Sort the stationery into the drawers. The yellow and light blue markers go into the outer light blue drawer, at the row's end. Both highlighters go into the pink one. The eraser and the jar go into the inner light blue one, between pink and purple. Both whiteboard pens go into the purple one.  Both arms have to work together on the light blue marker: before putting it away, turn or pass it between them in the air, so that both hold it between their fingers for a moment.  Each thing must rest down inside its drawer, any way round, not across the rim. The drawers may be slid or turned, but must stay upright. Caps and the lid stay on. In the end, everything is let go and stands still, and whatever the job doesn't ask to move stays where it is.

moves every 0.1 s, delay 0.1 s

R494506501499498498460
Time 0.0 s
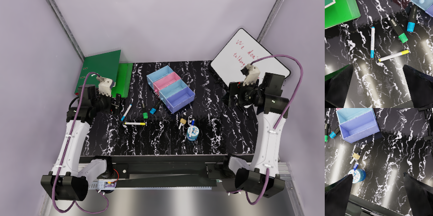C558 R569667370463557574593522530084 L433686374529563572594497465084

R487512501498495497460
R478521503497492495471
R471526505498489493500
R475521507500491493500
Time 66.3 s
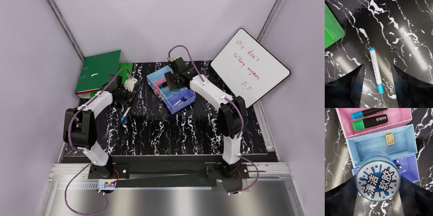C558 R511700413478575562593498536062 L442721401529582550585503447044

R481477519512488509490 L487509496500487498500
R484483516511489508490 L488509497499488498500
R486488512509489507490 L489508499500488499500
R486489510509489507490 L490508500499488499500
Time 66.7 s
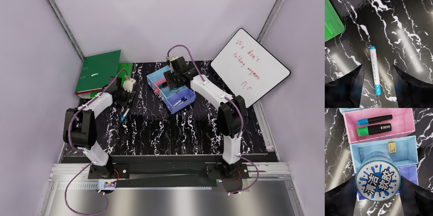C558 R509701415471572563590498543062 L441723400527581552588500453044

R487486510509491508490 L491512499499490500500
R487484510509493508490 L492514499499492500500
R487480510509494508490 L492516498498493501500
R487476510509495508490 L492516497498494501500
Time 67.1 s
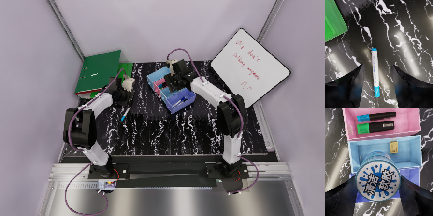C558 R509705415469573561588498547062 L441723402525580554590500457044

R487474510509495508490 L492515496498495501500
R488473510509496508490 L492513495498495501500
R489474509508496507490 L492512495498495501500
R489474509508497507490 L492511495498495501500
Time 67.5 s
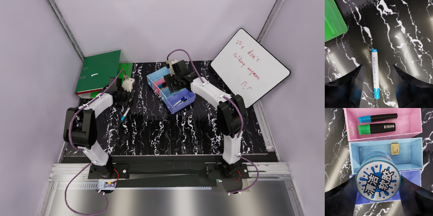C558 R509705416468572562588498548062 L441724402525580554591499458044

R489474509508497507490 L492511495498496501500
R489474509508497507490 L492511495497496502500
R489474509508497507490 L492511495497496502500
R489474509508496507490 L492511495497496502500
R489474509508496508490 L492511495498496502500
R489474509508496508490 L492511495498496502500
R489474509508497507490 L493510495498496501500
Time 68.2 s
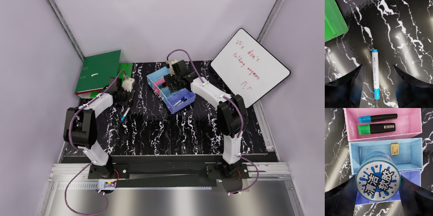C558 R509705416468572562588498548062 L441725402524581554591500459044

R489474508508497507490 L494509496498496501500
R489473508508497507490 L494508496498497501500
R489473508508497507490 L494508496498497501500
R488473508508497507490 L494508496498497501500
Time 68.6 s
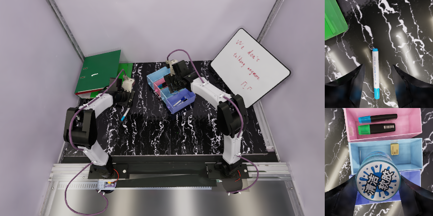C558 R509705416468572562588498548062 L440725401524581554591500460044

R488473508508496507490 L494508496498497501500
R488473508508496508490 L494508496498497501500
R488473508508496508490 L494508496498497501500
R488473508508497507490 L494508496498497501500
R489473508508497507490 L495507496498497501500
R489473508508497507490 L496506497
R488473508507497507490 L498503499
R488473508507497507490
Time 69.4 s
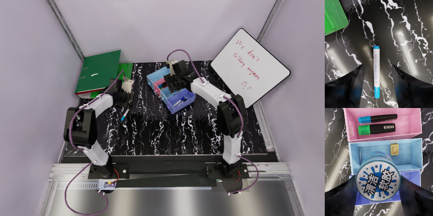C558 R509705416468572562588498548062 L439727400522582553592500462044

R488473508507497507490
R488473508507496508490
R488476509508496508490
R488478511509495508490
R489480513510495508490
R490484512509495508490
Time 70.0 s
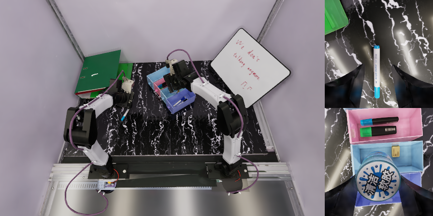C558 R507704417465569563587499550062 L439727400522582553593500462044

R491487512509495508490
R490487512509495508490
R490487512509495508490
R489487512509495508490
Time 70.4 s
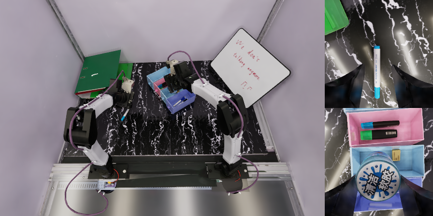C558 R507706418462567564586500551062 L439727400522582553593500462044

R490487512509495508490
R491489510508496507490
R492490508507496506490
R492490506507497505490
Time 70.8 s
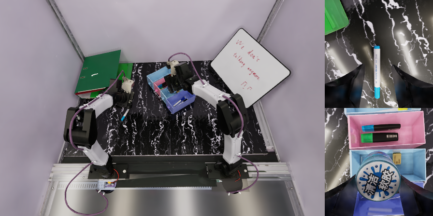C558 R507708419460565564585501552062 L439727400522582553593500462044

R493491505506497505490
R493491505506497505490
R493490505506497505490
R493489505506497505490
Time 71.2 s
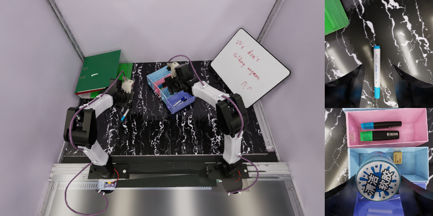C558 R507711419460565564585501553062 L439727400522582553593500462044

R494490505506497504490
R494490504505497504490
R495492503505497504490
R495494502504497504490
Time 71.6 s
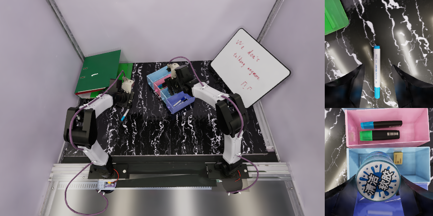C558 R507712419459565565585501553062 L439727400522582553593500462044

R495494502504497503490
R495494503503498503490
R495494504503498503490
R495495504502498502490
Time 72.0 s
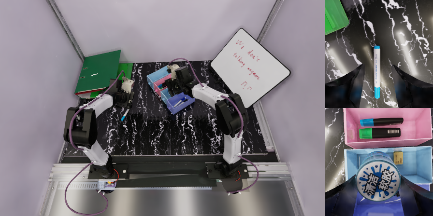C558 R508714418459565564585501553062 L439727400522582553593500462044

R494498505501498502490
R494500506499498501490
R493502507499498500490
R493501507498498500490
R493498507498498499490
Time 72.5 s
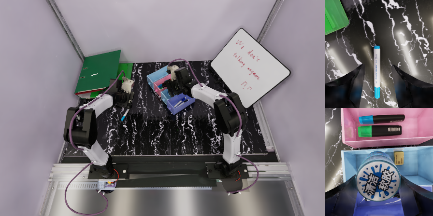C558 R507718418461568562585501553062 L439727400522582553593500462044

R493495507498498499490
R493496507497498499490
R493498506497498499490
R493499506497498499490
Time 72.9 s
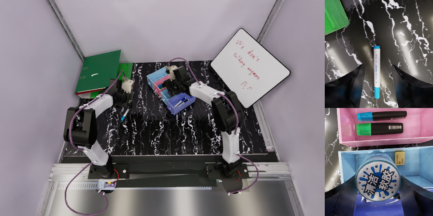C558 R507720419463572558585501553062 L439727400522582553593500462044

R493498505497498499490
R493497505497498499490
R493496505497498499490
R493497505497498499490
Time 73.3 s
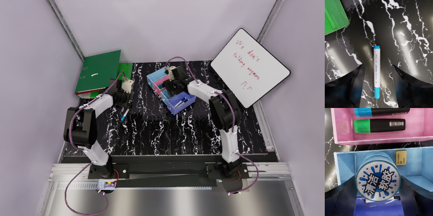C558 R507722419465576555585501553062 L439727400522582553593500462044

R494499504497498499490
R494499504497498499490
R494499504498498499490
R494499504499498499490
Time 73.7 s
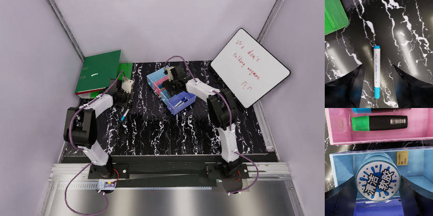C558 R507725420467579551585501553062 L439727400522582553593500462044

R494498504
R494498504500498500490
R494498505500499500490
R494499505
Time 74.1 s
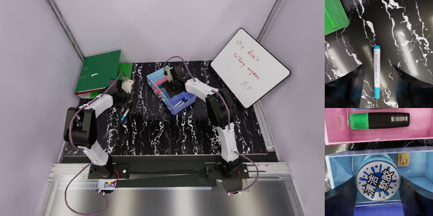C558 R507727420468581550585501553062 L439727400522582553593500462044

R494501504499499500490
R495504503
R495506503
R496508502
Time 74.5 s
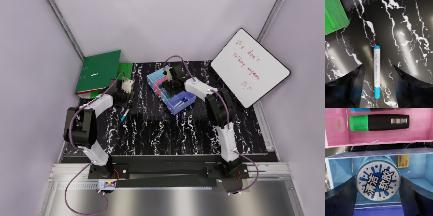C558 R507727420468581550585501553062 L439727400522582553593500462044

R496512502
R496513502
R495516501
R495519501
R500500500500500500490
R500500500
hold
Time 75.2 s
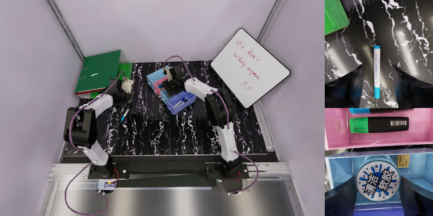C558 R506727421467580550585501553062 L439727400522582553593500462044

hold
R500501498499500500514 L499502500
R500501498499500500514 L499504500
R500501499499500500513 L499512502
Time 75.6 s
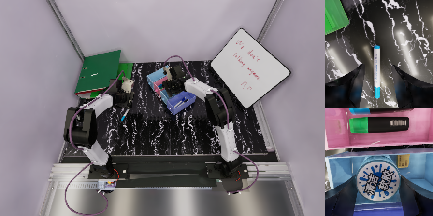C558 R506727421467580550585501553073 L439727400521582553593500462044

L500519505501501499500
L501522507
L502520509
R499492499 L504511510503502499500
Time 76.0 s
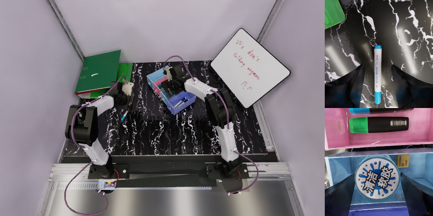C558 R506727421467580550585501553075 L438735400521584550593499463044

R499484499 L505504511504502499500
R499469499 L505502510504502499500
R499456500 L505502509504502499500
R500461499 L504502506503502499500
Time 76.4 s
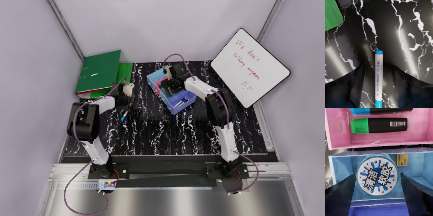C558 R506722422468580550585501553075 L438737402521583552593500463044

R501465496502498499500 L504503504
R503471494504496497500 L504505503
R501469492511492494500 L504507502501502499489
R497460493518488493500 L504510501500502499489
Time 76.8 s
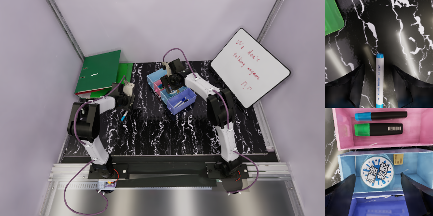C558 R507717422469581550584498555075 L439737403521582554593500463041

R492458491524486492500 L503510499499502500460
R483460490527483493500 L502510497499501500466
R477467491529483493500 L501510496498501501478
R477473492529483492500 L500510495498501502489
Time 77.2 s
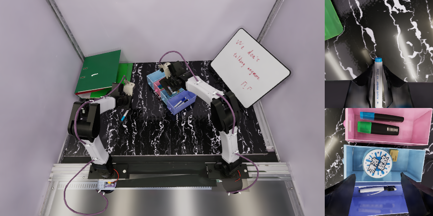C558 R505711417467574559574481564075 L440737404524580555593499462012

R478475494530484492500 L500510495498501502489
R478474495531484493500 L500510495497501502489
R477472496532484494500 L500501495497501502490
R476470496532484495500 L500493494497501502490
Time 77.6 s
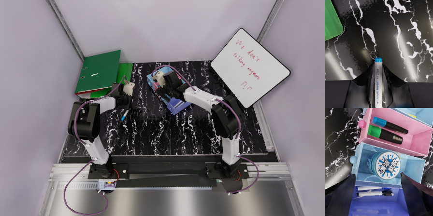C558 R500712412464564568559460570075 L440737404524580555593499462012

R475470496532484495463 L500478495498501502490
R474470495532484496463 L500464495
R474470494532484496473 L505452499499501501490
R474470493532484496500 L512441509504502500490
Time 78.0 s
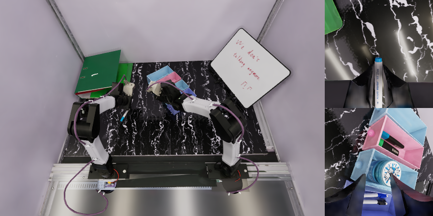C558 R494712409457552574543440567038 L439735402522584550593498463012

R474469493533484496500 L520439517507502499490
R474469492533484496500 L526444518507502498490
R474470492532484496500 L531451518505502498490
R473472492531484496500 L531454519505502498490
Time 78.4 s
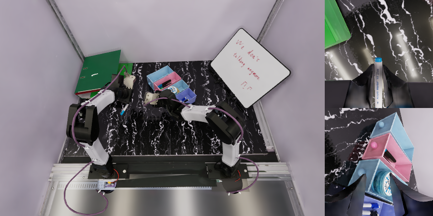C558 R488711406448537577526422556038 L444721407524580554592499461012

R473478491530483496500 L530459520505501498490
R472485490529483494500 L529467518504501498490
R471493488528482493500 L527475515
R469493487528481493500 L526476515503500499490
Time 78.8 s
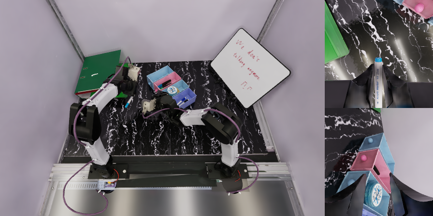C558 R481708404438521576511407536038 L453711414526578557591499459012

R468491488528481493500 L524475515504500498490
R468489489528481494500 L522475515505501498490
R475487490522485496500 L516479511504500498490
R476487491522484496500 L515480511504501498490
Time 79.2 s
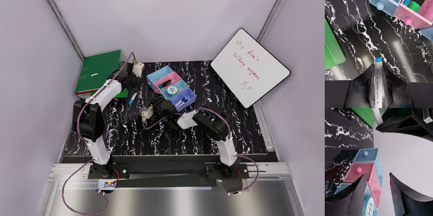C558 R475710403430514570500402519038 L457708417527576559591499458012

R477485493521485497500 L515482509504501498490
R479486494519486498500 L515482509505501498490
R481488497518487498500 L515482509505501498490
R481484498518487498500 L515481509505501498490
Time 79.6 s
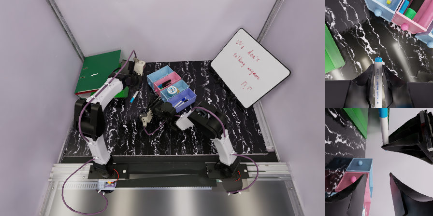C558 R471711401423510563492400505038 L459707418528576559591499458012

R483480501517488500500 L514480511506501498490
R485481503514490501500 L514480511505501498490
R486484503511493501500 L514481510505501499490
R487486502508494502500 L514481510505500499490
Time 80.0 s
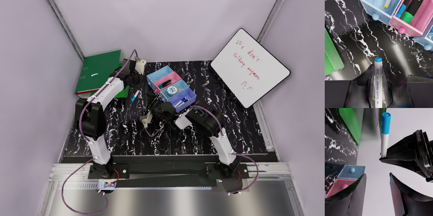C558 R467709403418505557489401493038 L461705420529574561591499458012

R489488501506495502500 L512483507504500499490
R492490500504496503500 L510485505503500499490
R494491500503497503500 L508485505503500499490
R495491500503497503500 L507486505503500499490
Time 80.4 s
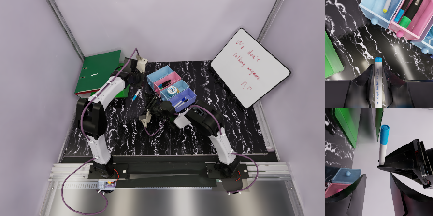C558 R466708403417504556489401491038 L462704420529574561591500458012

R495491500503498503500 L507486505503501499490
R495491500503498503500 L508486505503501499490
R496491500503498503500 L508486505503501499490
R496491500503498503500 L507486505504501499490
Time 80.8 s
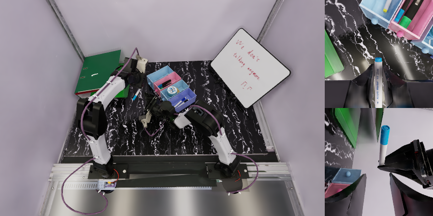C558 R466708403417504556489401491038 L462705420528574561591500458012

R496491500503498503500 L507486504504501499490
R496491500503498503500 L507486504504501499490
R496491500503498503500 L507486504504501499490
R496492500503498503500 L507486504504501499490
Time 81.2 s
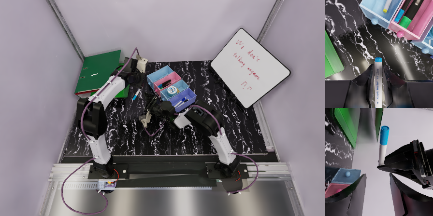C558 R465708403417503556490401490038 L462705420528574561591500458012

R497493500502498502500 L507486504504501499490
R498496500 L507486504503501499490
R499498500 L506488504503500499490
L503491503
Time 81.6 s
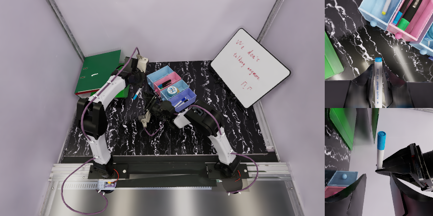C558 R465706403416501555491401488038 L464702421530572562590500457012

L500497500
L500498500
hold
hold
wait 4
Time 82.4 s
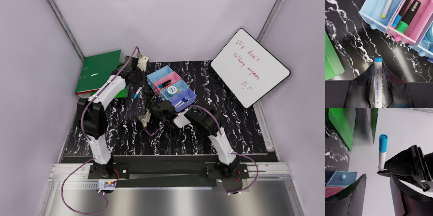C558 R465706403416501554492401488038 L464702422529572563591500458012

R496498502
R493496504
R484494510499500501500
R478497513
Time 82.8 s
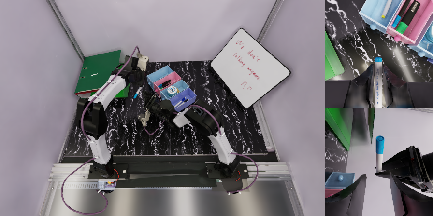C558 R463702404416497554494401486038 L464701422529572563591500458012

R475505514497500498500
R477513512495500496500
R483517508494501495500
R487515506495501496500 L502501498
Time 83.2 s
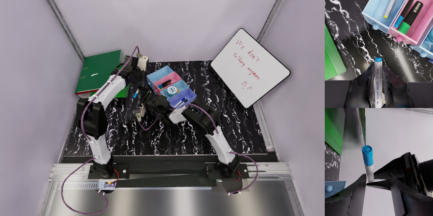C558 R456701410416495554496401485038 L463701422527572564591502459012

R492513502495501496470 L502501499
R495513499495501497470 L502501499
R497512498496501497479 L502501499
R496503496 L501502499
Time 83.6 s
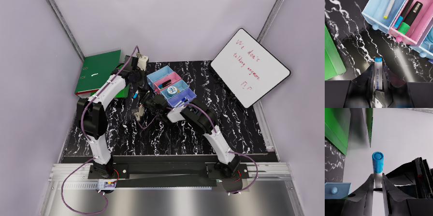C558 R456703411416499555493401487012 L464701422528572564591501459012

R496503496 L502502499
R496503496 L502501499
R496503496498500499504 L501502499
R496503496 L501502498
R496503497498503499500 L502501498500505499490
R495503498498507499500 L503502497499508499490
R494503500498515499500 L505502496499516499490
R493503502498521499500 L507502495499523499490
R493503503498526499500 L509502493499528499490
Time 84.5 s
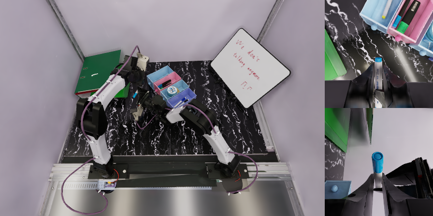C558 R455703412422498562492401488012 L463700422533572561587502451011

R496505504498528499500 L511504492498530499490
R499507503497525498500 L512506492498527498490
R501509503497521497500 L513508491497524498490
R502510500497514496500 L511508492497517497490
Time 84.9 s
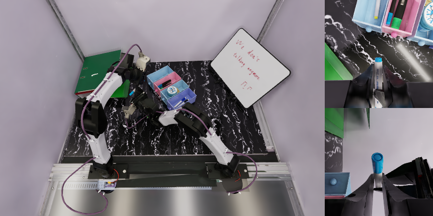C558 R453702414439497579491401489012 L464699421545572553574503433011

R501508499498508496500 L509507493497512497490
R501508498498504496521 L508507494497508497490
R499508498498502497521 L506506494497506497490
R498507498498501497517 L505506495497505498490
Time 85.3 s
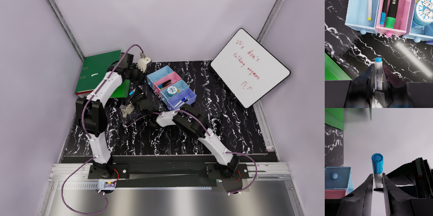C558 R454702414443498582490401490031 L466700420549572549570502428011

R499507498498501497500 L503506497498504499490
R499507497498501497500 L502506498498503499490
R499508497498501497500 L502505499499503499490
R499508497498501497500 L502505499499503499490
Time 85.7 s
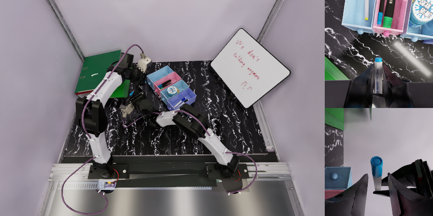C558 R454702414443498582490401490032 L466700420550572549569501428012

R504508490498501497508 L502505499499503499490
R509508483498501497508 L502505499499503499490
R518508472497502498506 L502505499499503499490
R527503463496503500500 L501505499499503499490
R528490465497504503500 L500503502
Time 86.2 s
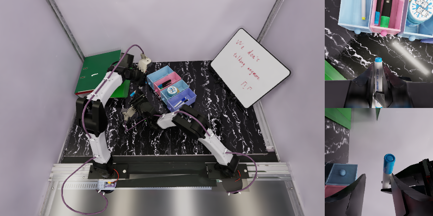C558 R457708409443503582485401493040 L467702419552573545567498426011

R534484468494506508500 L501498507
R539479474492509512500 L504497510503500500490
R544479476490510514500 L506497513503500499490
R547478478489511515500 L507497515504500499490
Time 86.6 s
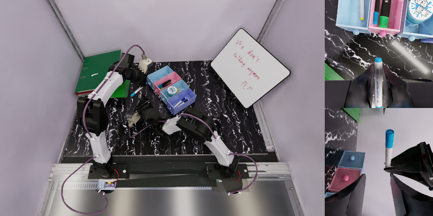C558 R466707400447507585488401500040 L468701420552572546567499426011

R548482478487511515500 L507497516505499499490
R548491479486511513500 L508496516505499498490
R549496479484511511500 L510495517506499498490
R550499480483511511500 L511494518506499498490
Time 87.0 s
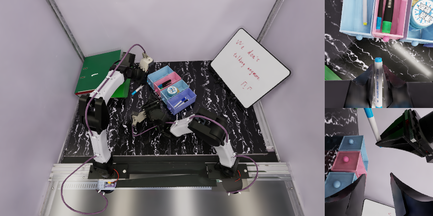C558 R478701395454508588503401510040 L469702424553571547567500426011

R550502480483511509500 L511494517506498498490
R552503481483511510500 L511494517505498498490
R554505482483512509500 L510495518505497498490
R554509483483511508500 L509494518505497498490
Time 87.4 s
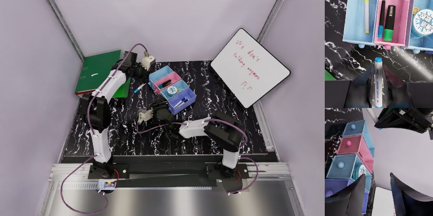C558 R490697390459515590515404523040 L472701428554568549566502425011

R556509484482512507500 L508495518505497498490
R559510485482512507500 L508495518505496498490
R558512485482512506500 L508495518506496498490
R559514483481512507500 L509495519506496498490
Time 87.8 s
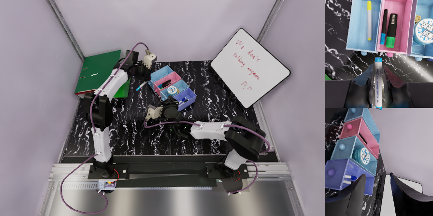C558 R503694387465522591528410532040 L474701431555566552567503425011

R558517482480512507500 L509494519506496498490
R552520482480510505500 L508494519506496498490
R552520482479510506500 L508494520506496498490
R552522481478509506500 L509494521506496498490
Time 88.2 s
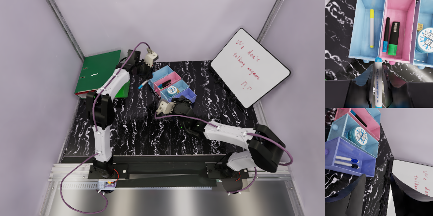C558 R517691384472530591541418540040 L477701435556563554567504426011

R545523482480508505500 L508493519506496498490
R545519480479508507500 L509494520506496498490
R545518479477509508500 L510494520506496498490
R536518482480507506500 L508493518506496498490
